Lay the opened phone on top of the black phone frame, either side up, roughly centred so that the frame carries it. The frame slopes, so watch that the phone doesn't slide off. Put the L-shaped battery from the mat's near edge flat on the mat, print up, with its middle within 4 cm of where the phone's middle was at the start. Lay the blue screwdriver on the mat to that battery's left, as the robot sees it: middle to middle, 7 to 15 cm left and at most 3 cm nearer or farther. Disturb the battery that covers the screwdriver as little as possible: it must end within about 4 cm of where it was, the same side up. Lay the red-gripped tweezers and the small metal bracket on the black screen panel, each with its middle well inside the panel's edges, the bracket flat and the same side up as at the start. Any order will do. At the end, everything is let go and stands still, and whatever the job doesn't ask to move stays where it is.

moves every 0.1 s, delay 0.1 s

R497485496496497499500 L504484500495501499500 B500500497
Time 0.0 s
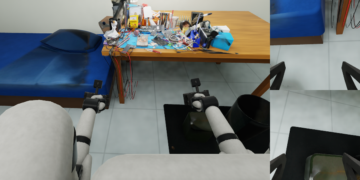C546 R588655383515565574597477501089e577602266 L443656382485565574598521501089e454603266

R494471492491493498500 L507467500491501499500
R492452491488490498500 L512445505489502499500
R490446489485488498500 L515436507487503498500
R490442490486487497500 L516433506486503498500
R491442490486488497500 L514434505487502498500
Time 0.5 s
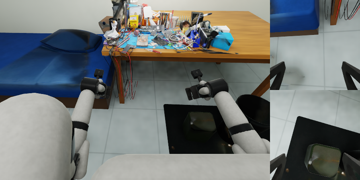C546 R584637378507579561596477518089e587595269 L448639380489580558598517494089e451597273

R492444488485488496500 L516435504486503498500
R491442489485488496500 L516435504486503498500
R492440489485488497500 L509435508487508498500
R498460493491493498500 L497456504492503500500
R505478499498499498500 L493472503498497503500
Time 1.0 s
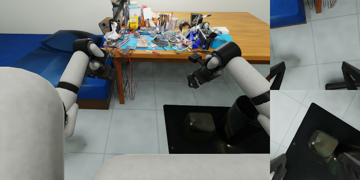C547 R575614374499591541588482543089e597574281 L454615382499593537598508482089e442577291

R505499496 L499490497499495503500
R498481489492495498500 L510474498492503498500
R497477492493495497500e507448506 L508472499493502498500
R503476501e504456503 L498467504499497503500
R504467497495496497500 L502461504494500500500
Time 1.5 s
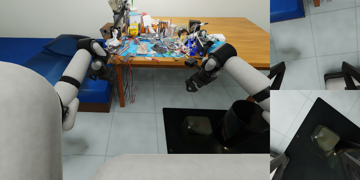C546 R575618373497594533585485550089e601567285 L456617382498595530598508483089e445570296

R499477490492496498500 L510474497492502499500
R500479499 L502471503500498502500
R500467497494496498500 L504460504495500500500
R498476493493495498500 L508473496492500499500
R497457493492493498500 L510449503492500500500
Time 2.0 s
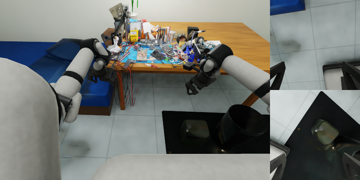C546 R572624371498598522582489557089e599561289 L456623383498598518598505482089e445565302

R498446489488491497500e501419515 L512436503489501499500
R499440482486488497500e500410513 L517427502488504499500
R505438484488489497500 L519420507493505499500
R510449478494487497500 L520426505498508501500
R511458474500483497500 L524429503501511501500
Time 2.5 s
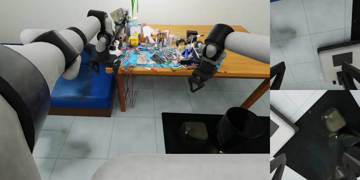C546 R572609358498600500570502572089e601535288 L466604378501600499597499475089e458535308

R514471471501484498500 L522444500502510500500
R514478473500487499500 L518454500502508501500
R514480475500488499500 L518461499501508500500
R510487483500493499500 L511474500501505501500
R511487481501492499500 L517481501501507500500
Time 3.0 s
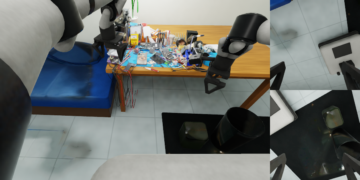C546 R576596345499600499550501587089e608518274 L475583377501600499592499462089e467516305

R511486473501488499500 L520485501501510501500e518484494
R512484468500488499500 L522486500501512501500e520484493
R515482473501489498500 L530486503501515500500
R514483471500488499500 L534491503501518499500
R510489480500493499500 L535500500501520501500
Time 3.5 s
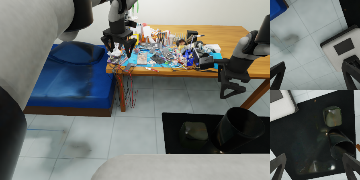C546 R580590333499600500531500595089e611510260 L485578377502600499583498444089e473510303

R507495493 L535505497500521501500
L527505493500521499500
L520504491501521498500
L511501492501519497500
L500499495501517497500e483490493
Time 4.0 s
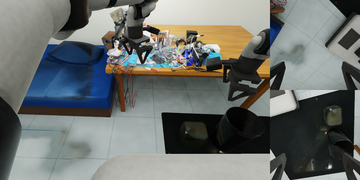C546 R582588330500600501527499596089e612507254 L501582374504600498556496417089e471509302

L500499494500518496500
L505499491499519495500
L505499491500520496500
L501500491500519496500
L500500490500519496500
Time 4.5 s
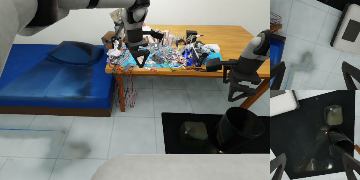C546 R582588330500600500527500596089e612507254 L503584370512599495525492403089e462507299

L500501490500519496500
L500501489500519496500
L500502488500519496500
L499503488500519497500
L500503488500519497500
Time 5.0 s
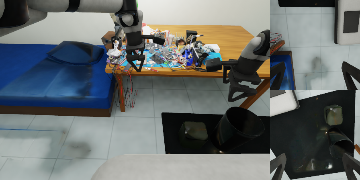C546 R582588330500600500527500596089e612507254 L504585365518598490490492401089e454506296

L501504487500519496500
L500504487500519496500e484507497
L499505487499519496500e485509498
L501505487499519495500
L502503488500519496500
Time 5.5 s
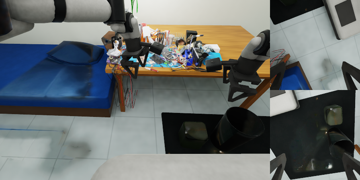C546 R582588330500600500527500596089e612507254 L504589358520596483456493410089e448509294

L502502488500519496500
L501501493500512497500
L501501494500510498500
L501500494500511498500
L501500494500512498500
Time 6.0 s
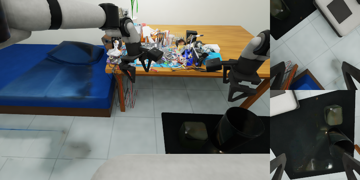C546 R582588330500600500527500596089e612507254 L505590353521595476434496425089e445512294

L500500497500507499500
L498500498500506499500
L499500497501509498500
L500501496501510498500
L499500497500507499500
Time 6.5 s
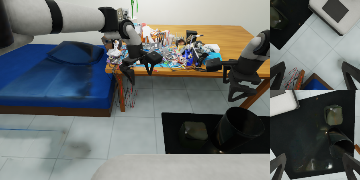C546 R582588330500600500527500596089e612507254 L506591349521594472422499437089e445514295

L499499500500503500500
L499498502
L499498502
L499497502
L500497502
L500498502
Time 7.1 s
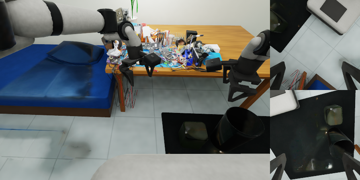C546 R582588330500600500527500596089e612507254 L506592349520594471420499441089e444515296

L499498501
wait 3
B505499500
B510499500
B515499500
B518499500
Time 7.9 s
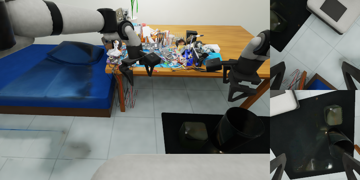C546 R582588330500600500527500596089e612507255 L505592350520594471420499441089e444515296

B519499500
B519498500
B519498500
B519498500
B519498500
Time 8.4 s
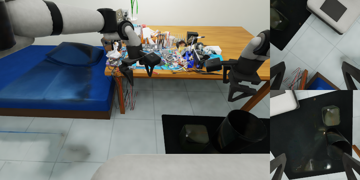C546 R584591337500600500526500597089e614510262 L507594356520594472420499440089e447517302

B519498500
B519498500
B519498500
B519498500
B519498500
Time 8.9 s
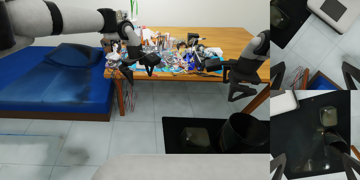C547 R585591330500600500527500596089e615510254 L508594349520594471420499440089e447518295

B519498500
B519498500
B519498500
B519498500
B519499500
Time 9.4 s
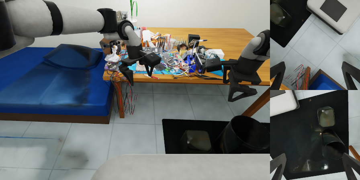C547 R582588327500600500526500596089e613507251 L506591346520594471420499440089e445514292

B519499500
B519499500
B519498500
B519498500
B519498500
